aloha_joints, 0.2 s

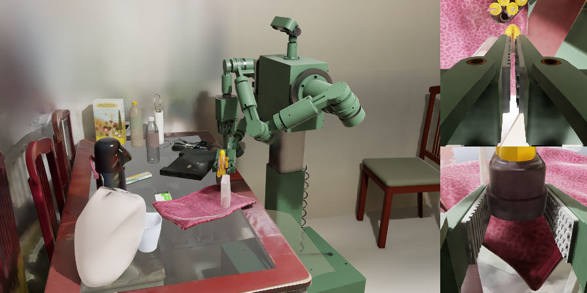R joints 87 -71 39 87 -51 15 -123, 313 -27 64, 44 88 -20, 90 -44 0, 40. L joints -141 -121 149 -91 -45 132 -21, 318 44 245, -2 -2 -100, -95 -31 2, 3. Camera 943 1678 878, -32 -88 -34, -94 34 0
[-2.460, -2.105, 2.597, -1.594, -0.780, 2.312, -0.367, 0.03, 1.516, -1.244, 0.672, 1.520, -0.886, 0.267, -2.155, 0.47]

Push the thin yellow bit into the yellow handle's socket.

[-2.486, -2.106, 2.589, -1.618, -0.821, 2.334, -0.406, 0.00, 1.516, -1.244, 0.672, 1.520, -0.886, 0.267, -2.155, 0.35]
